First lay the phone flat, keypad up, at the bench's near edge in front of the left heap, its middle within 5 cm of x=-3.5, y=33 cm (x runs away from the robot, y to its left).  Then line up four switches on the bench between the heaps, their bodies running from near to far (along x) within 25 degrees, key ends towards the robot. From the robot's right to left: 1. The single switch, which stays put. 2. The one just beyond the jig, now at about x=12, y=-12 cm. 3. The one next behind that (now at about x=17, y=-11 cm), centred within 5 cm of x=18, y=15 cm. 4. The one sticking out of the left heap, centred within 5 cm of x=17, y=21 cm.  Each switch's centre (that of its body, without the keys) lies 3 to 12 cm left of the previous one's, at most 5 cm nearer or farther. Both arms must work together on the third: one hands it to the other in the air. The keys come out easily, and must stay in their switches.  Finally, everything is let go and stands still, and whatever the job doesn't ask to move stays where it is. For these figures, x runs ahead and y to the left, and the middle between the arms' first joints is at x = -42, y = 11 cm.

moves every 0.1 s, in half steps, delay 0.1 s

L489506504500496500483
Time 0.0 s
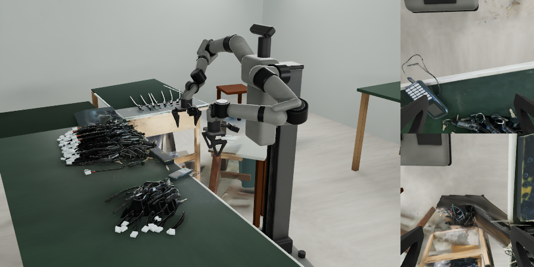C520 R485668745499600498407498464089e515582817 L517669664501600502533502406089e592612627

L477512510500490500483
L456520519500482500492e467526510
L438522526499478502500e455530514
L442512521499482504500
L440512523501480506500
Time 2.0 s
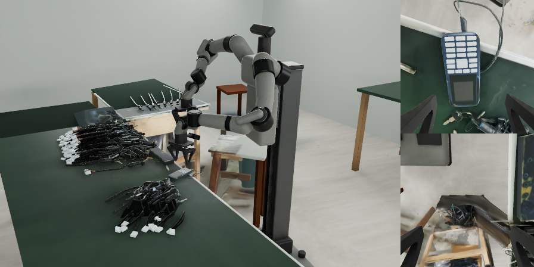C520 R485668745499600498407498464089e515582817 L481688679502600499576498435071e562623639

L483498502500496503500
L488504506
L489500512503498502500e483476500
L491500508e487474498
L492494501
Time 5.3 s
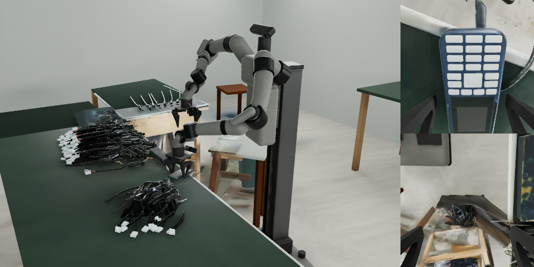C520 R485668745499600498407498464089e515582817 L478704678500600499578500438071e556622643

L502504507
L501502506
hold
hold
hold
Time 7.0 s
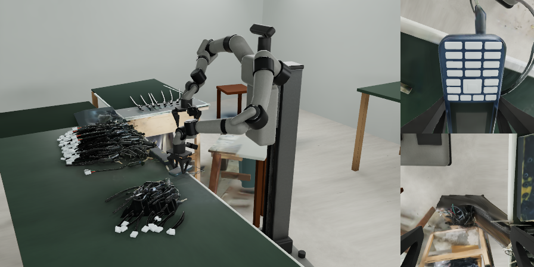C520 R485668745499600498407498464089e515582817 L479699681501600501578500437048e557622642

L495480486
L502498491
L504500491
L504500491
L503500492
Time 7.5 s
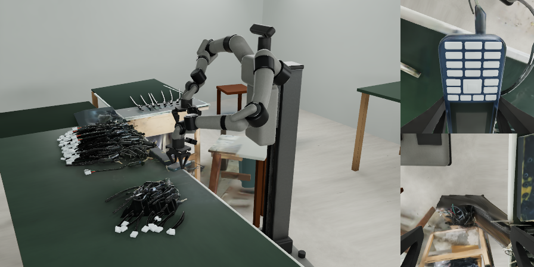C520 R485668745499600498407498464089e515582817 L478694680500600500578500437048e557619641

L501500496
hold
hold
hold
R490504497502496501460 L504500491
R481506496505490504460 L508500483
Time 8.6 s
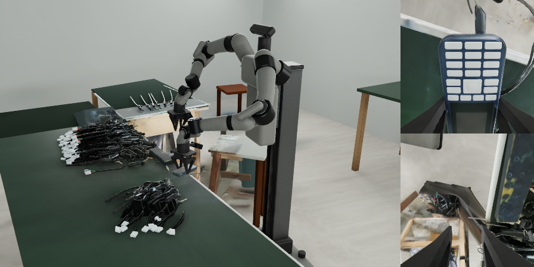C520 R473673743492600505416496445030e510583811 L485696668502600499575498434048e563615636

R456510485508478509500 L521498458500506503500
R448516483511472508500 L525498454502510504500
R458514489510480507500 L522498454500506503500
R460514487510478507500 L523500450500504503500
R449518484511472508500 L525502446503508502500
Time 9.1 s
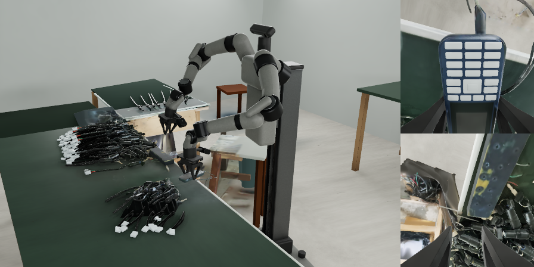C520 R460676740482598510429494430030e505585805 L492696657501600499572499430048e569610632

R458516489508480506500 L522502451
R458514486510478507500 L522508451497502500500
R443518482513470510500 L523510460500506503500
R459512484508480506500 L516508472
R462510484505482506500 L512516477
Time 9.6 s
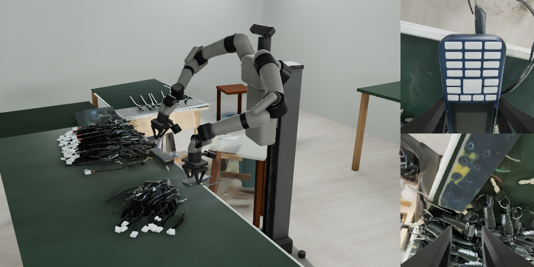C520 R448681737473595514447497415030e502589799 L497697646500600499568499427048e573606630

R456514485507478508500 L508522493503502500500
R454514485507482508500 L505522496
R468516486504486505500 L499518504
R478518486500490503500 L494514511
R484520491500492503500 L494514511
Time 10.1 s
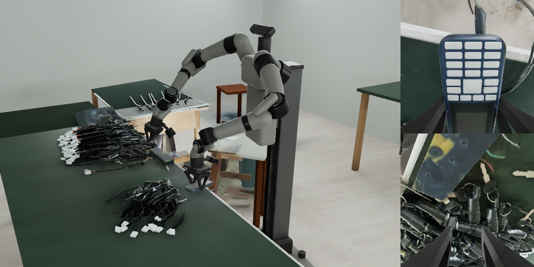C520 R438684735466593516459500409030e499591794 L500701642501600498568498427048e574607630

R485516494500494503500 L497512508
R489512492 L497510508
R490508493499496502500 L496508509
R492506494 L496506509
R494508495 L494506508
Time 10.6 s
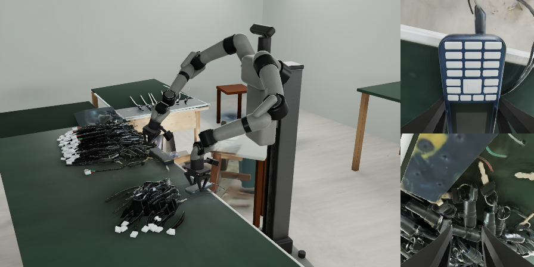C520 R436687735464592515463501407030e498594791 L500703642501600499568498427048e573608630

R494510495 L495508506
R496510495 L496508509
R496508495 L497506510
R496504495 L496504509
R498500493 L497504508
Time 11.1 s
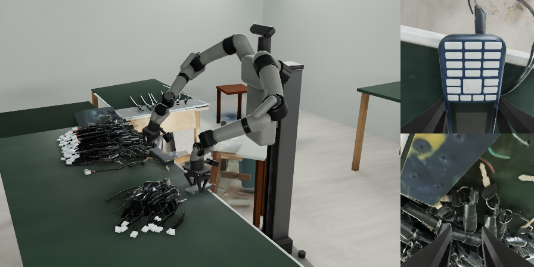C520 R435689736464592516463501407030e498595791 L499703642501600499568498427048e573609630

R498500493 L497504508
R498500493 L497504508
R498500496 L498502506
hold
hold
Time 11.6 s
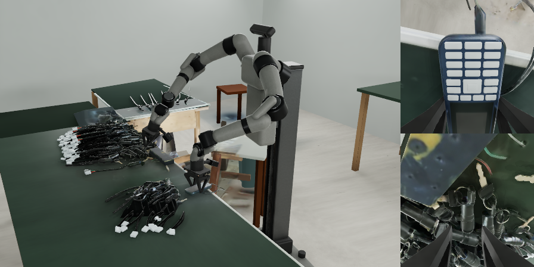C520 R435689735464592515463500407030e498595791 L499704643501600500568499427048e573609630

hold
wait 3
L500500500500502500521
L500500500500502500521
L500500500500500500514
hold
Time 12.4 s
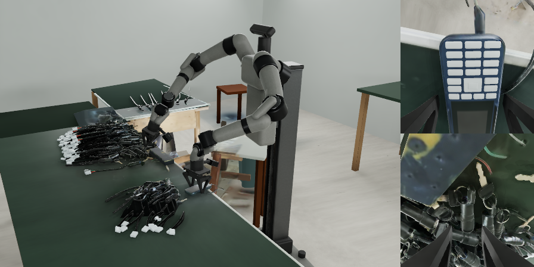C520 R434689735464592515463500407030e498596790 L499704643501600500567500426067e573609630

hold
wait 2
R493508502 L500490500
R486516505 L500480500
R480530510 L500460500
R477538510 L502444491
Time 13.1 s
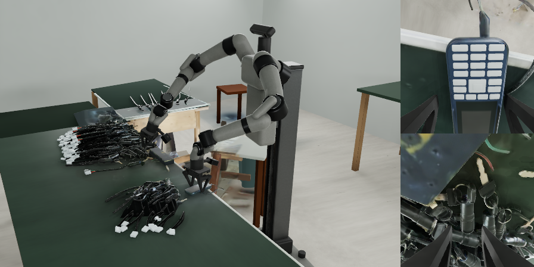C520 R432691736464592515463500407030e498597789 L499702645500600502567501426068e573609630

R482536507 L500436487
R492528501 L502444487
R496516495 L504462491
R497514498 L506470492
R494512501 L505472494
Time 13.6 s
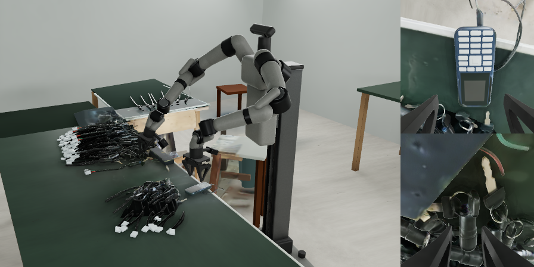C520 R428698737464592515463500407030e497602786 L498690644500600501567501426068e575601628

R497512500 L503470492
R498510499 L503474492
R498508499 L505480494
R498504499 L505486494
R500504500 L505488494
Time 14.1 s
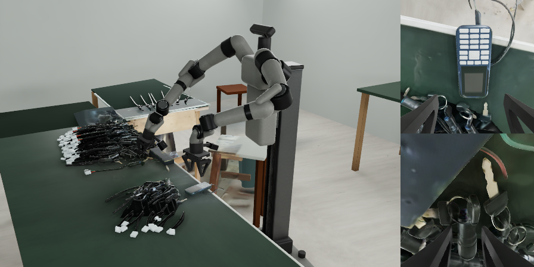C520 R427701738464592515463500407030e497604785 L498685644500600501567501426068e576598628

R498504499 L505488494
R498504499 L505486494
R497504500 L505486494
R497504500 L505486494
L505490496
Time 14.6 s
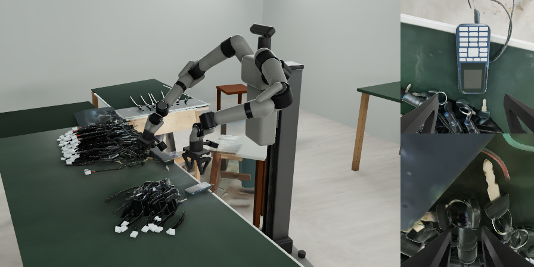C520 R427702738464592514463500407030e497604784 L498683644500600501568501426068e577597628

L505494496
L505496496
L506498495
L505496494
L502498497
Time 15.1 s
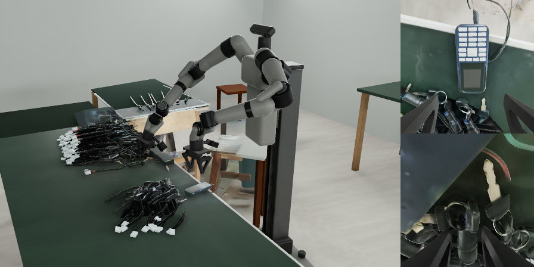C520 R427702738464592515463500407030e497604784 L499682644500600501567500426068e577596628

hold
hold
hold
R500500500500500500479
R500500500500500500479
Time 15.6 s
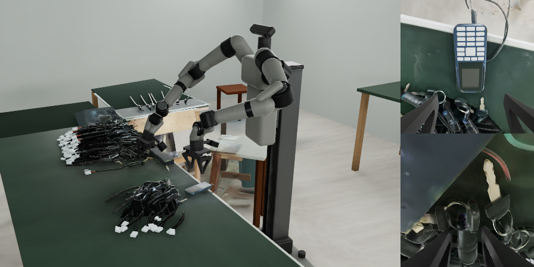C520 R427702738464592514463500407025e497604784 L499682643500600500567500426068e577596628

R502500501500500500490
R500500503500500500491
R502502501500500500491
R502502501500500500491
R502490501
R502476501
R499448504
R496422505
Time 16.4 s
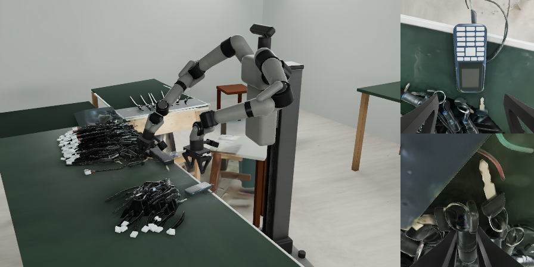C520 R427700737464592513464499407019e497603785 L499682643500600500567500426068e577596628

R495444504
R495476506
R503500510
R504504511
R506504509
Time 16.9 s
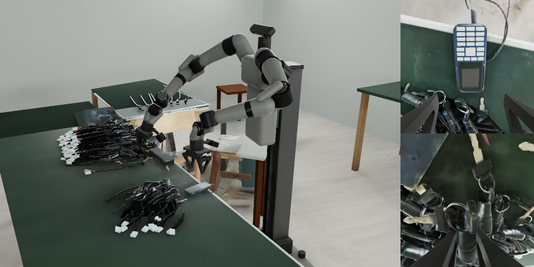C520 R426690736462592512464498407019e497597788 L499682643500600500567500426068e577596628

R505504506
R502504507
hold
hold
R504500488501496498490
R506502475501490496490
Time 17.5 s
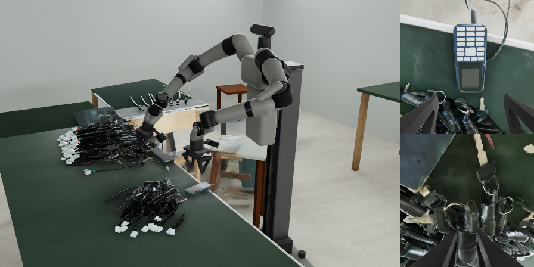C520 R427690737464592514464499407019e497598787 L499682643500600500567500426068e577596628

R510502447499480494490
R512498424498474493490
R507494430496478495490
R503490430495478496490
R502492424495474496490
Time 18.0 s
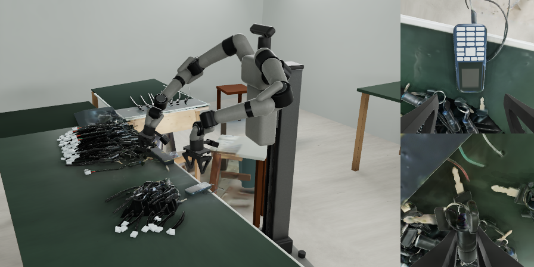C520 R431693727469595510479503402019e496599781 L499682643500600500567500426068e577596628

R502490424495476496490
R506490415495476496490
R508490413496472495490
R506490422494476495490
R508492419494476495490
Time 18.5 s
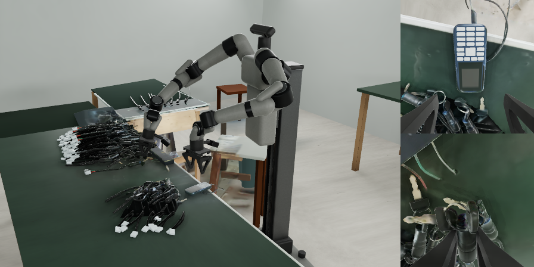C520 R434693711474597504500504400019e494601770 L499682643500600500567500426068e577596628

R511496418495472494490
R512496424495476494490
R513506432494482495490
R512518447495486496490
R512522464498490496490
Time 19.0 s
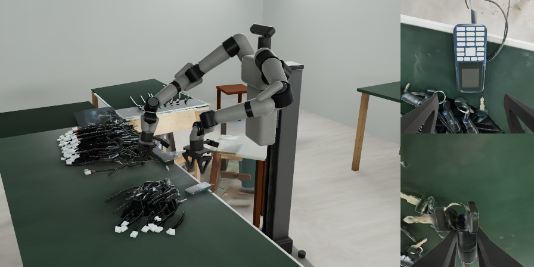C520 R434693697478597498518502402019e495603755 L499682643500600500567500426068e577596628

R510522473497494498490
R507518478496496499490
R505518486
R506516489
R505512486
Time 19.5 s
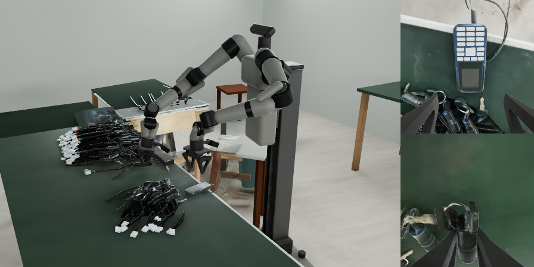C520 R435699695479598498521502402019e497606748 L499682643500600500567500426068e577596628

R505508486
R505508486
R504508488
R504510488
R504506488
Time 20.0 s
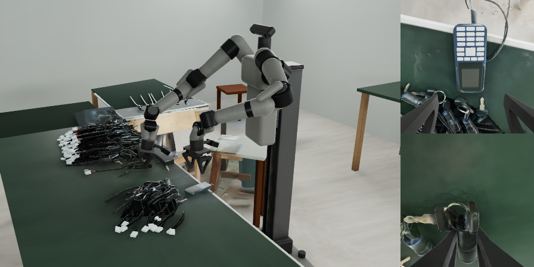C520 R435702694479598497521502402019e497607746 L499682643500600500567500426068e577596628

R506502489
R504498488
R503498490
R503498490
R501496488
R502498491
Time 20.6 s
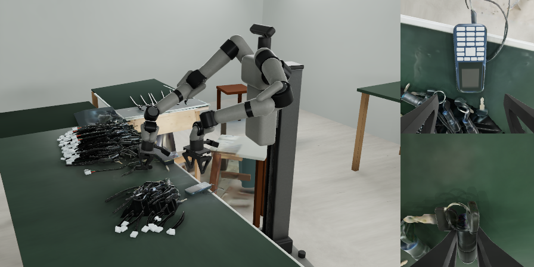C520 R436702694479598497521501402018e497608746 L499682643500600500567500426068e577596628

R501498496
hold
hold
hold
hold
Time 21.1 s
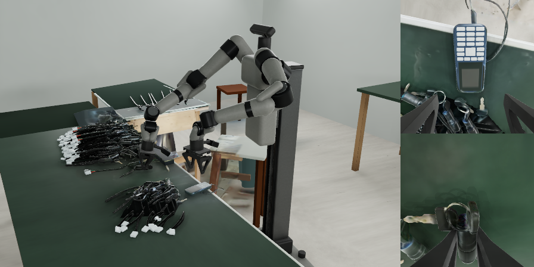C520 R436702693479598496521500402018e498608745 L499682643500600500567500426068e577596628

R499502502500500500514
R500500500500500500511
R499500502500500500508
hold
hold
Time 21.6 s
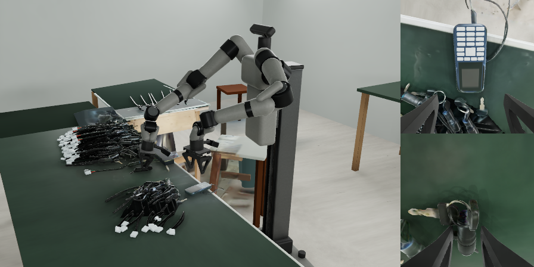C520 R436702693479598495521500402028e498608745 L499682643500600500567500426068e577596628

hold
hold
hold
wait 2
R501496498
R500492500
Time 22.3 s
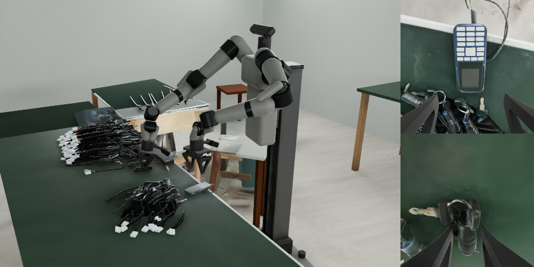C520 R436702693479598495521500402028e497608746 L499682643500600500567500426068e577596628

R500470503
R495448506
R480430527498508506500
R473426550496514509500
R475454584496518509500
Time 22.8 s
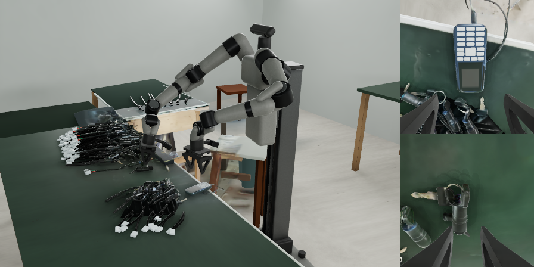C520 R438692692480598491521495402028e496602754 L499682643500600500567500426068e577596628

R471478598494522511500
R478488596494524508500
R484490588491522508500
R484484578490520510500
R486484579490520507500
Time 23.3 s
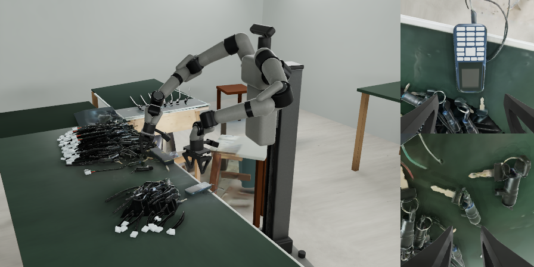C520 R433687711471595488504489401028e495595777 L499682643500600500567500426068e577596628

R489490554494514505500
R490492553494514505500
R494492548491514506500
R492494557494516505500
R491496558496514505500
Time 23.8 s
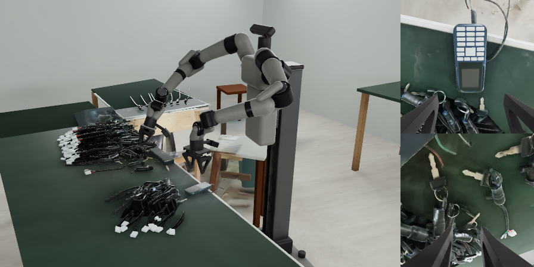C520 R430684724463592484492480402028e497592789 L499682643500600500567500426068e577596628

R493504542495510504500
R495512526494508501500
R494514521497508500500
R497516518497506500500
R494510518497506500500
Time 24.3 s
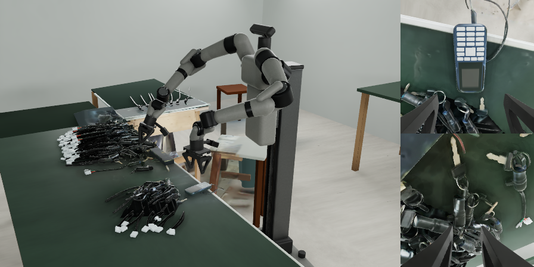C520 R428684731459590483487476404028e499591794 L499682643500600500567500426068e577596628

R495508516
R497510510
R496510505
R494512501
R495510496
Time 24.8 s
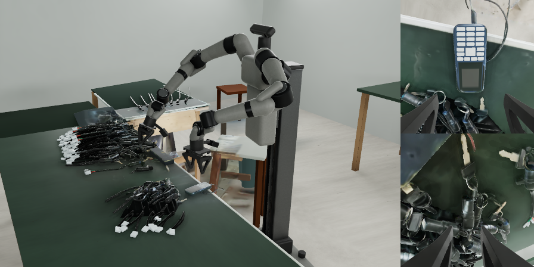C520 R427687734459590484484476404028e499592794 L499682643500600500567500426068e577596628

R498506493
R499504494
R498502499
hold
hold
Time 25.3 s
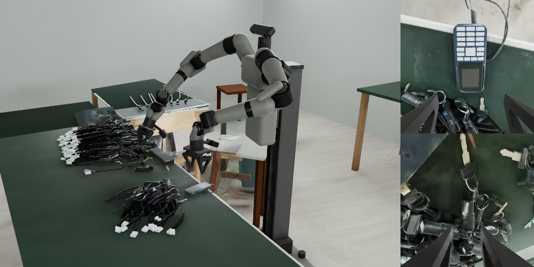C520 R426688734459590484484475404028e499594793 L499682643500600500567500426068e577596628

R492510497
R488520496
R485534494
R486540489
R492532491
R496526489
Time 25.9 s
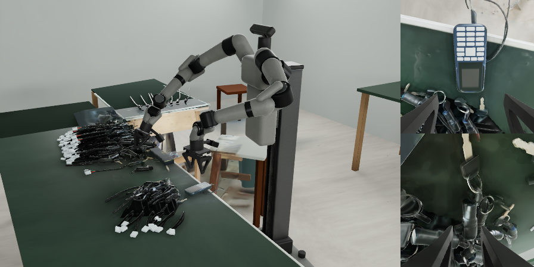C520 R422694734458589484483475404028e497598789 L499682643500600500567500426068e577596628

R492522491500498500500
R495518494
R499516494
R498514493
R495512496
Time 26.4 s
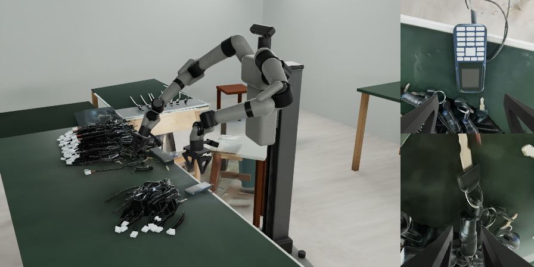C520 R420698732458589484484475404028e497602785 L499682643500600500567500426068e577596628

R498512496
R499510494
R498510496
R496510495
R500510497
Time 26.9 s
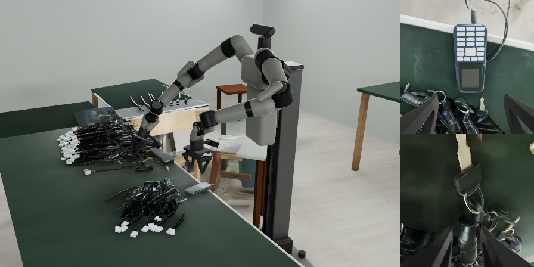C520 R419700732458589484484475404028e496604783 L499682643500600500567500426068e577596628

R504508498
R506508502
R504506501
R504508501
R506508502
R506506502
R504506501
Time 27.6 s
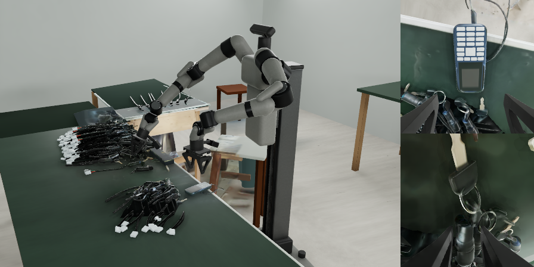C520 R418701731458589483484475404028e496605782 L499682643500600500567500426068e577596628

R503504502
R504506501
R504506501
R503504502
R503504502
R502502501
R502502501
R502502501
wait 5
R504504501500500500481
R506504502500500500481
R504504505501500498491
